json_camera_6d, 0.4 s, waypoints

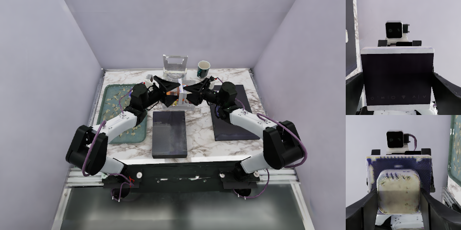R 65 -114 724, -86 -44 25, -1 51 86, 53. L 16 -119 727, 78 -53 33, 1 -53 -85, 88. Camera 851, 0 -49 -87
{"right": {"position": [0.065, -0.114, 0.724], "rotation": [0.508, -0.737, 0.446, -0.008, 0.513, 0.858], "gripper": 0.053}, "left": {"position": [0.016, -0.119, 0.727], "rotation": [-0.623, -0.670, 0.405, 0.012, -0.525, -0.851], "gripper": 0.088}}

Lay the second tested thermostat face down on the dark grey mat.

{"right": {"position": [0.139, -0.088, 0.743], "rotation": [0.492, -0.817, 0.300, 0.291, 0.479, 0.828], "gripper": 0.032}, "left": {"position": [-0.072, -0.138, 0.769], "rotation": [-0.591, -0.773, 0.231, 0.336, -0.496, -0.800], "gripper": 0.088}}
